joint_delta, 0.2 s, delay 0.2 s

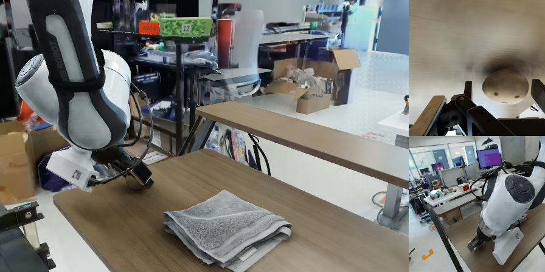R joints 6 55 17 -103 -132 159 129, 602 280 20, 58 10 -81, -18 98 0, 72. Camera 252 -398 395, 59 73 -34, 78 -62 0

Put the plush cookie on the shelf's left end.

R500500500500500500500446
